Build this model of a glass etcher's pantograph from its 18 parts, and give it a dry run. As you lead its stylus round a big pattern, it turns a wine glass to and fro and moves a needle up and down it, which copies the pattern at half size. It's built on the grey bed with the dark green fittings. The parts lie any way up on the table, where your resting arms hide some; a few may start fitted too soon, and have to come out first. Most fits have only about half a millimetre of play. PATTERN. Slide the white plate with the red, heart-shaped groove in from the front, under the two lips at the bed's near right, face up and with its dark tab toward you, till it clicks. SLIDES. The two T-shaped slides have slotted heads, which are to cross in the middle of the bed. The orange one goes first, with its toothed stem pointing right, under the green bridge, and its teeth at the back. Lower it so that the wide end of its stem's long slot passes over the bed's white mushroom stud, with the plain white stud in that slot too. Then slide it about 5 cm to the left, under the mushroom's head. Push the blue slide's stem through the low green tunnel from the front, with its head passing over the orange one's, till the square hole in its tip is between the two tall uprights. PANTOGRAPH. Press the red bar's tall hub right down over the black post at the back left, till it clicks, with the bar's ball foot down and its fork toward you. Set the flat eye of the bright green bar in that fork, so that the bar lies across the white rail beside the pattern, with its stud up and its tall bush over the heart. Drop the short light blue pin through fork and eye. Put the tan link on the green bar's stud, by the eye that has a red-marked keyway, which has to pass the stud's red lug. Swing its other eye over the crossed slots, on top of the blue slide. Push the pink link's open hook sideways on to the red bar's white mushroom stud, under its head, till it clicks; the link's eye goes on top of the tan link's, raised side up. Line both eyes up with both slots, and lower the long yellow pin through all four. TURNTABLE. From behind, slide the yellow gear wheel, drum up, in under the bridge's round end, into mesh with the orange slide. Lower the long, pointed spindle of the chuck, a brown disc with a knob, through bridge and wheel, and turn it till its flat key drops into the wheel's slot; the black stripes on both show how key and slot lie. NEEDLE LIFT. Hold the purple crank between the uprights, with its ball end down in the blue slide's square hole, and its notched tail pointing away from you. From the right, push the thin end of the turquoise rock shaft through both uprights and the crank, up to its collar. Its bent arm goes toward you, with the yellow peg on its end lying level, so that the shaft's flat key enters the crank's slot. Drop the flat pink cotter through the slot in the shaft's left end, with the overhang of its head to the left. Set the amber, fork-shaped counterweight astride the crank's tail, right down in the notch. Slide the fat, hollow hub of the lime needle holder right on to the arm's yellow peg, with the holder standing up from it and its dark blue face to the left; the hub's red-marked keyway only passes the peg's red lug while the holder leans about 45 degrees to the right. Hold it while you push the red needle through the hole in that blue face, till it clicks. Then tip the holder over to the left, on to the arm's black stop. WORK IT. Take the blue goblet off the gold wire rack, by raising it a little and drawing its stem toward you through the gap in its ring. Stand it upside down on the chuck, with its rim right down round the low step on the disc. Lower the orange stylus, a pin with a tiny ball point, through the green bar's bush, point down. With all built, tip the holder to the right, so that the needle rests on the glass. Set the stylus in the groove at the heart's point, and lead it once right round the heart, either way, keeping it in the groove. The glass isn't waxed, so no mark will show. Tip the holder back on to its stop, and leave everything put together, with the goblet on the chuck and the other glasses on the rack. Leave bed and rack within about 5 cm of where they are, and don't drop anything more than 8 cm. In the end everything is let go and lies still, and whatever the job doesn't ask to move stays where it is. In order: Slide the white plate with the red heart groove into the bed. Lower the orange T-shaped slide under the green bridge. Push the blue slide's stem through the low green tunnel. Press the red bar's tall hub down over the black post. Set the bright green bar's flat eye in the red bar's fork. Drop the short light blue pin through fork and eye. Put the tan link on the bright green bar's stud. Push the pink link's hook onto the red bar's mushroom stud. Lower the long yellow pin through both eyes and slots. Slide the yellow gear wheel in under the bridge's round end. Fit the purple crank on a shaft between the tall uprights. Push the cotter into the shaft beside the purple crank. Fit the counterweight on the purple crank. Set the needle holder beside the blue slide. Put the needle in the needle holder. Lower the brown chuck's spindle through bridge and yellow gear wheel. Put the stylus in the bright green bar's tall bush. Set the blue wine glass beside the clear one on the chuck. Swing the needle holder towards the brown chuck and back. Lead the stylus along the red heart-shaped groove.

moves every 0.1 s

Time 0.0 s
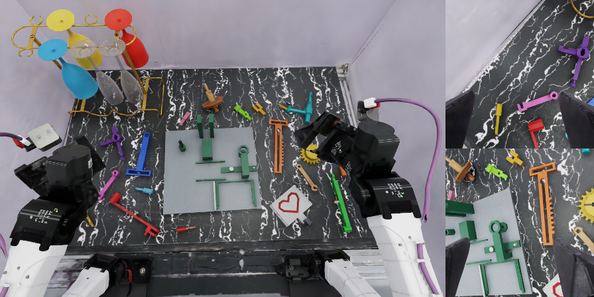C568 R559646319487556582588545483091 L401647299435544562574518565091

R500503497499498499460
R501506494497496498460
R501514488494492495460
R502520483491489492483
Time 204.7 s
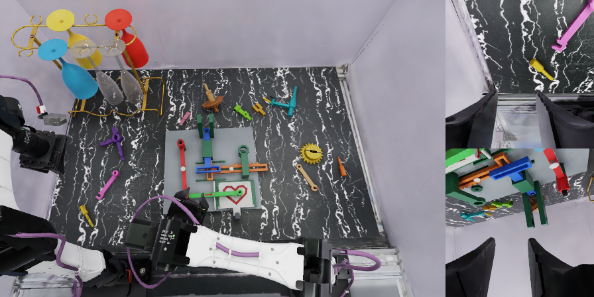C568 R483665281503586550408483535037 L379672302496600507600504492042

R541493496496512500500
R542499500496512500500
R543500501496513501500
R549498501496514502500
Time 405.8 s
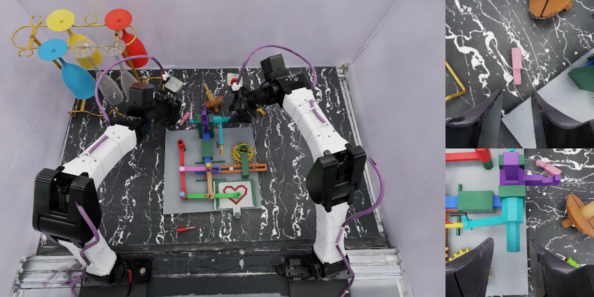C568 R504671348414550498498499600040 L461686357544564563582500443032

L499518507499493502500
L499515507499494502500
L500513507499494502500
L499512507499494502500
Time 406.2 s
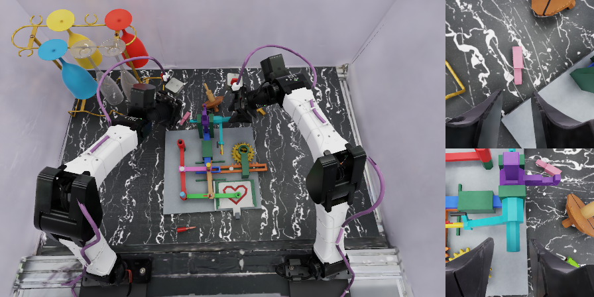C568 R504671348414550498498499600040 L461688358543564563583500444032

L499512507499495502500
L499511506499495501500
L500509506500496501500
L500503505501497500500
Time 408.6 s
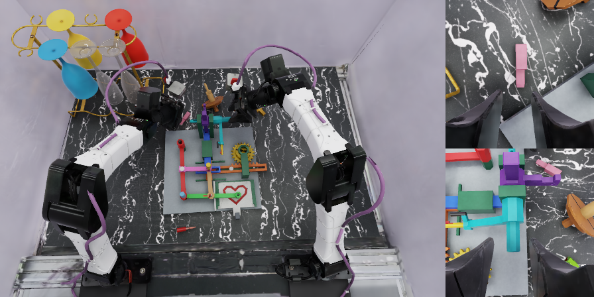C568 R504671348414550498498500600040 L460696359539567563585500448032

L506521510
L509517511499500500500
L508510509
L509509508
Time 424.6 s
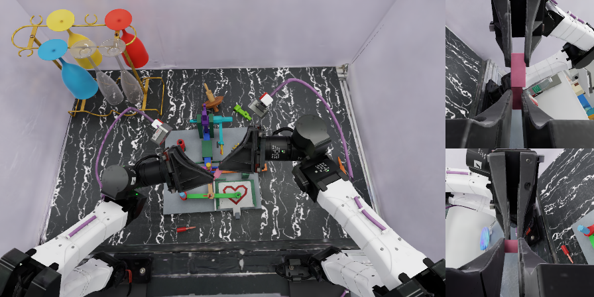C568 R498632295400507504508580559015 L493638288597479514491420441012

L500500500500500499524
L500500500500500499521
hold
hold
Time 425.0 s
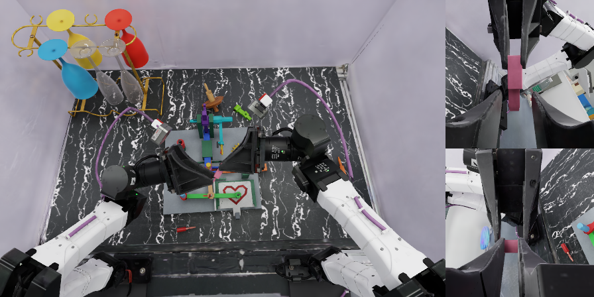C568 R498633295400508504509581558015 L493637288597479514491420440033

R500498500
hold
R500498500 L497502500
R500497500 L493503499499498500500
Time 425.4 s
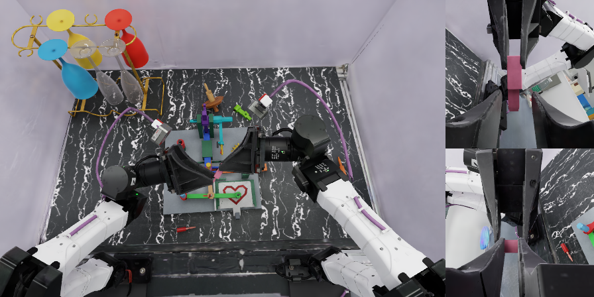C568 R498633295400508504509581559015 L493638288597478514490420441033

R500497500 L487504498500497500500
R500498500 L483503497500496500500
L484497498502496500500
L485494496503497499500
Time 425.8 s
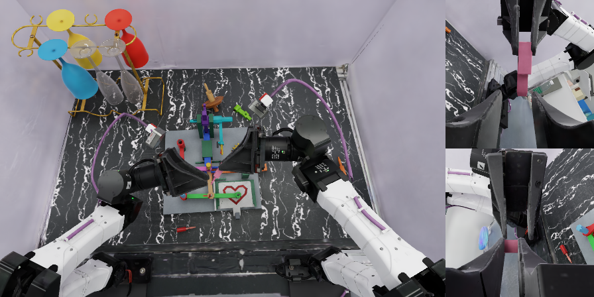C568 R498633295400507504508580560015 L489640288596479518493419442033

L488494495503498499500
L488499496
L488499496
L488498495502499500500
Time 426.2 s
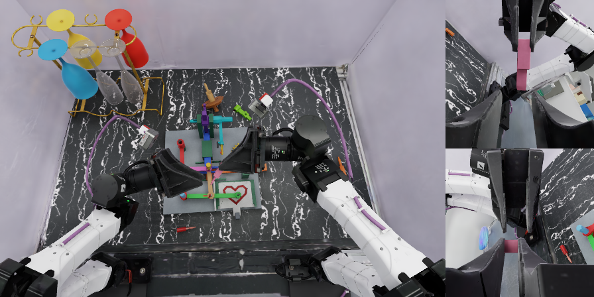C568 R498632295400507504508580560015 L486641288595479521495419442033

L488498494
L490497492503500500500
L493496494503501500500
L496497494
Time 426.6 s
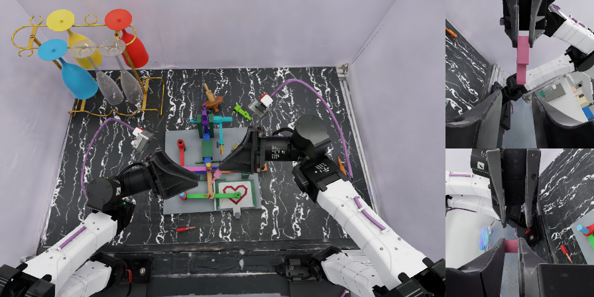C568 R498632295400507504508580559015 L484641287595478523495419442033

L498497495
L498498495
L498498495
L498498495
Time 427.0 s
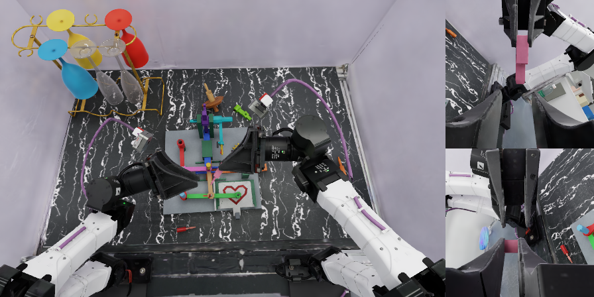C568 R498633295400507504508580559015 L484640287595478522495419441033

L498498496
L498498497
hold
hold
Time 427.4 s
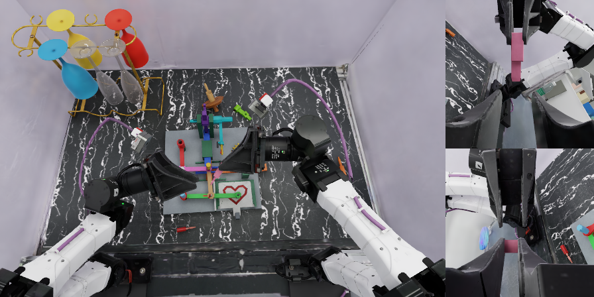C568 R498633295400507504508580559015 L483640286595478521495420440033

hold
hold
hold
R499501503500502499490 L497505506500498502507
R497503507501504497490 L494508512500496503507
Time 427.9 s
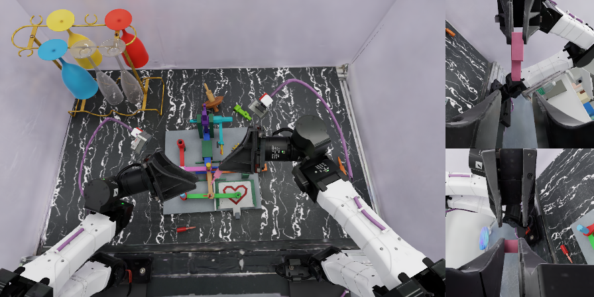C568 R498633295400507504508580559015 L483640286595478521495420440037

R495506514502508494490 L489516523500492505505
R492508521504512491490 L486524531500490507500
R492504520506511491490 L489524528499492507500
R491503525507512490490 L489527530499491508500
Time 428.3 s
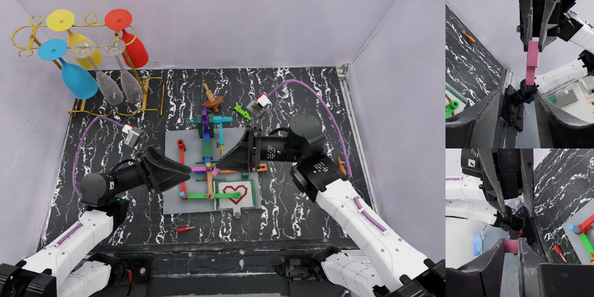C568 R496635298402514511518579558015 L478644294594482530504420440040

R491506527508513489490 L488526531500491509500
R490509531508515488490 L484528537502489510500
R490510531508516487490 L482529542502488510500
R491509532508516487490 L483527544502488510500
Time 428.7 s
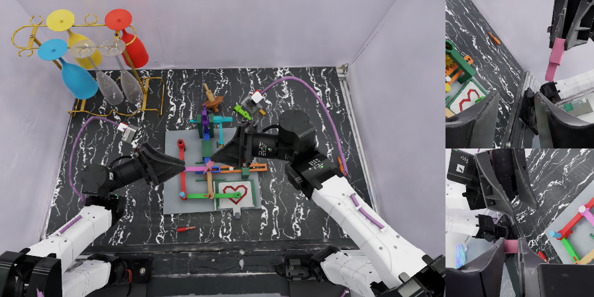C568 R493638303405523523532574558015 L473654302591490540516419443040

R492507533509517487490 L483523545504488510500
R495503527508513490490 L489513535505491508500
R495503527508513489490 L487514536505490508500
R495503529508513489490 L485516538505489509500
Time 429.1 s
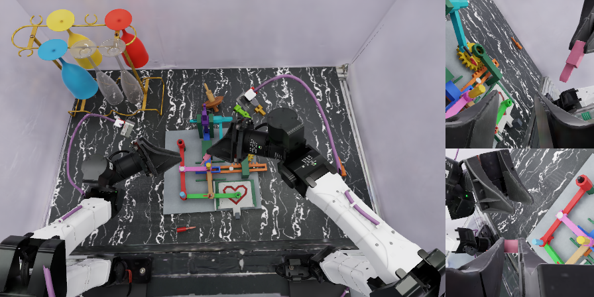C568 R491641309412531535546568556015 L469660310588496548527421445040

R492503531509515488490 L482520545504487510500
R495501525508511491490 L486515537504489508500
R495502526508513490490 L486515537504489508500
R495501530509514489490 L484516539504489509500
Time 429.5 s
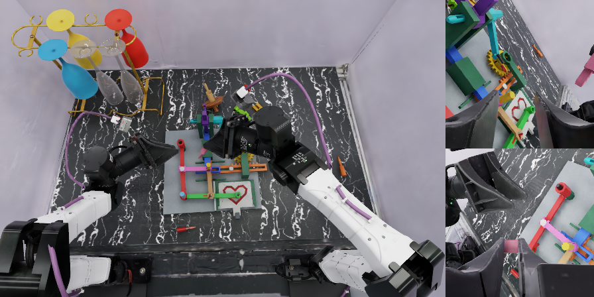C568 R489644314419538545558561553015 L464666318583502556537423448040

R493500531510515488490 L482516542504488509500
R491502535511517486490 L480519545504487510500
R492505539511520483490 L480521545504487511500
R496501534510516487490 L485514536504490509500
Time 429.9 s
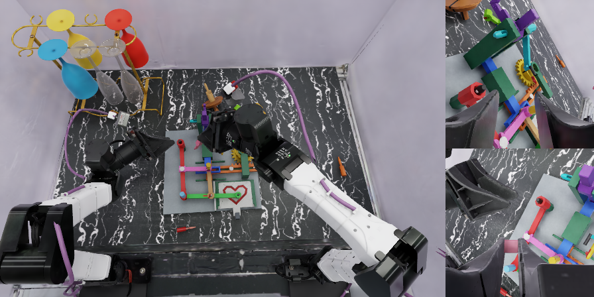C568 R484647321431544557572550548015 L459673328576508565548427452040

R497502535510518486490 L486512534504491508500
R499503536510520485490 L486511531504491508500
R494503542511522482490 L487509531504492507500
R491504543512523481490 L488509529504493507500
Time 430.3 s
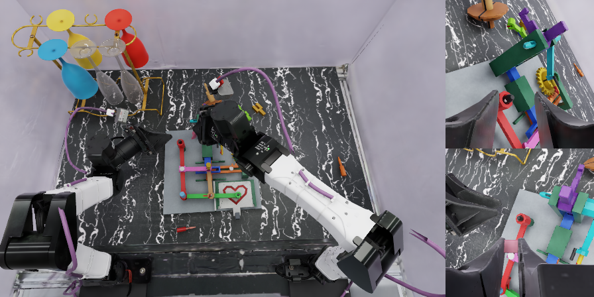C568 R480650330446549569584537539015 L455677334570511570555430456040

R495507542512524480490 L491504522504495505500
R500507541511525480490 L495500517504497504500
R502504538511524481490 L497498513503498503500
R504501535510522482490 L498496512504498503500
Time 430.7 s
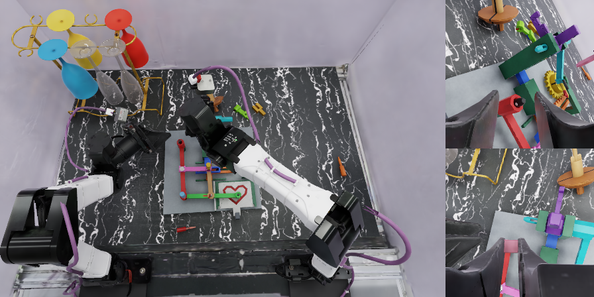C568 R476655340469550581595520524015 L454679336568512572558431457040

R507498525508517486490 L498496512503499503500
R508497520507515488490 L498496512503499503500
R508497517507513489490 L499497510503499502500
R506495515506511491490 L499500505
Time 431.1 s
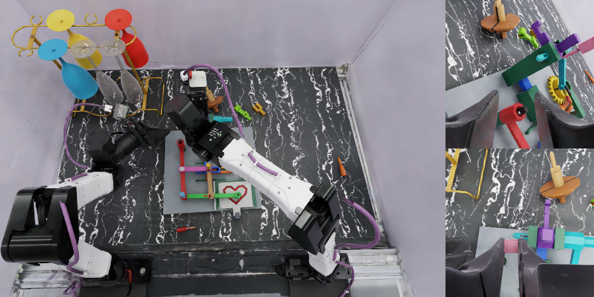C568 R475656346483549586599510514015 L453678339567511573560433456040

R504497513506509491490 L500503501
R504498511505509491490
R504495509505507493490
R503497507504506494490
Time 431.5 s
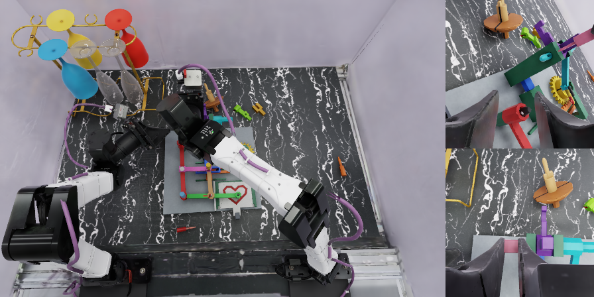C568 R475658348490547587599505509015 L453678339567512574560433456040

R505500505503504494490
R504499505502504495490
R503501505502503495490
R502502505502503495490
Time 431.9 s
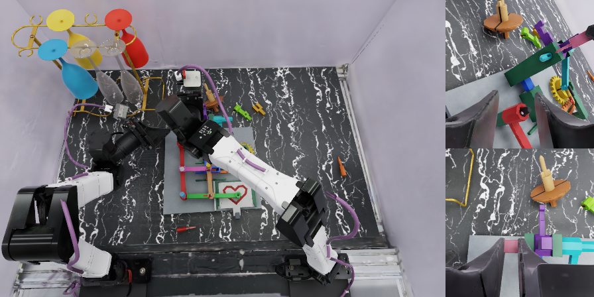C568 R475659349492548587600503508015 L453678339567512574560433456040

R503500505502503496490
R503498504503503496490
R503496504503503497490
R503493504503503497490
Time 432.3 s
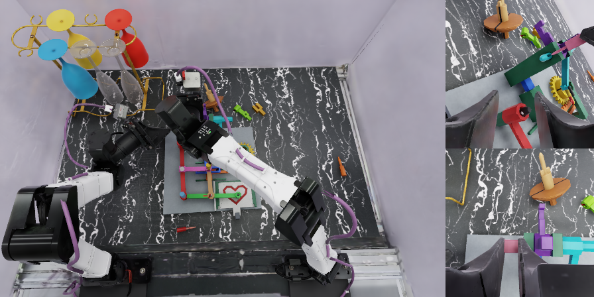C568 R475661349492549587600502508015 L453678339567512574560433456040

R503493504503503497490
R503493504503503497490
R502495503503502497490
R502498502502501498490
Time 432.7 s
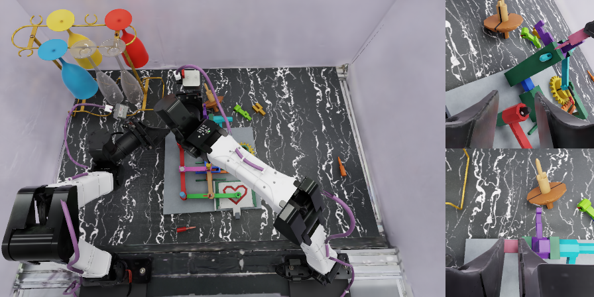C568 R476659350495547588600501506015 L453678339567512574560433456040

hold
hold
hold
hold
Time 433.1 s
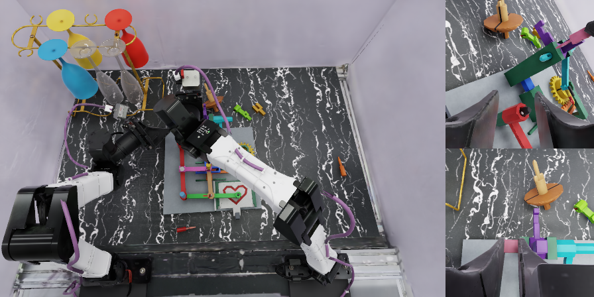C568 R476659350496546589600499505015 L453678340567512574560434456040

hold
R499501500499500500490
R499502500498500500490
R499503499497501500490
R500502498496501500490
R501502498496501500490
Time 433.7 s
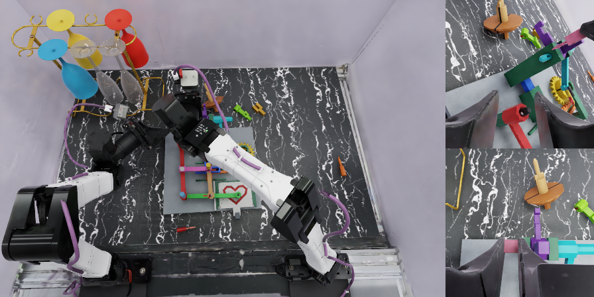C568 R475660350496548588600498505015 L453678340567512574560434456040

R501503497497501501490
R501505497
R501506498
R501507498
R501508498
R501508498
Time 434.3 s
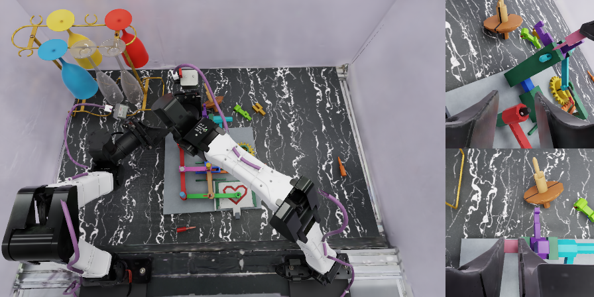C568 R476660350497548588600497505015 L453678340567512574560434456040

R501508498
R501506498
R501506498
R500504498
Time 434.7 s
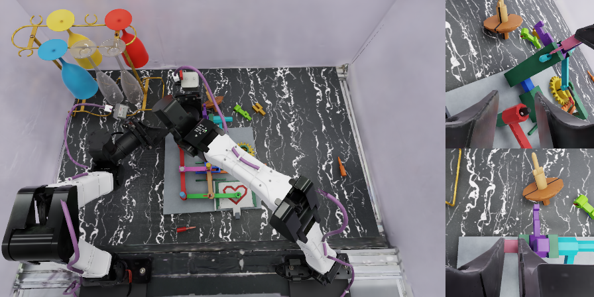C568 R476662350498549587600497504015 L453678340567512574560434456040

R500500499
R499496500
R499496500
R500496500
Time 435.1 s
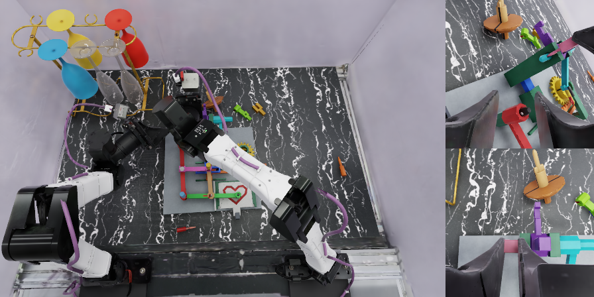C568 R476663349497550587600498504015 L453678340567512574560434456040

R500496500
R500496500
R500496500
R500496500
R500496500
R501496500500499500507
R501497500
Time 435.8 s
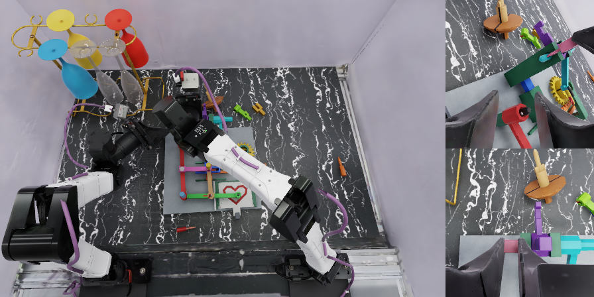C568 R476663349497550587600498504015 L453678340567512574560434456040

R501498500
R500500500
R500501500
R499503500
R499503500499499499500
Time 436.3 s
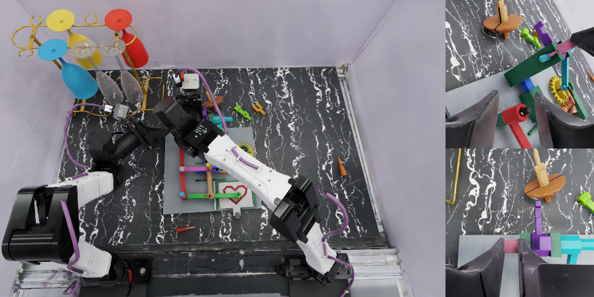C568 R476664349497550586600498504015 L453678340567512574560434456040

R498503500
R499503500
R499505500
R499506501
R499507501
R499509500
R499510500500499500500
R499510500
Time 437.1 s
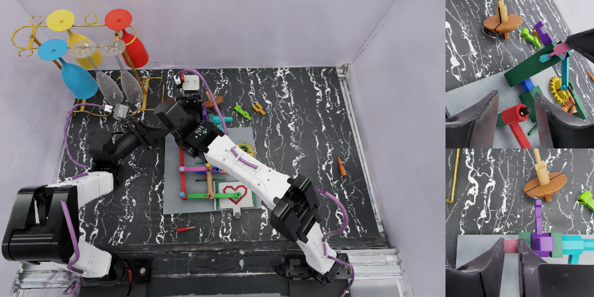C568 R476666349497551586600498504015 L453678340567512574560434456040

R500508501
R500503500
R500502500
R500502500501499501500
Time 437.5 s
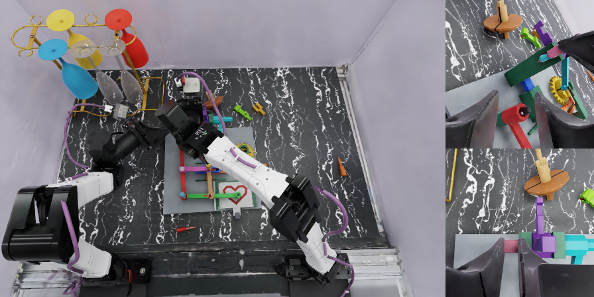C568 R476668350497551586600498505015 L453678339567512574560434456040

hold
hold
R500497500
R500497500
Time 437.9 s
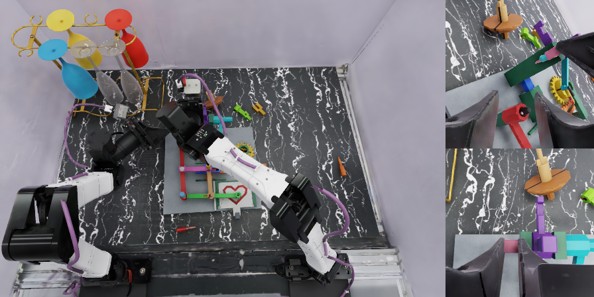C568 R476669349497550586600499505015 L453678339567512574560434456040

R500497500
R499497500
R499497500
R500497500
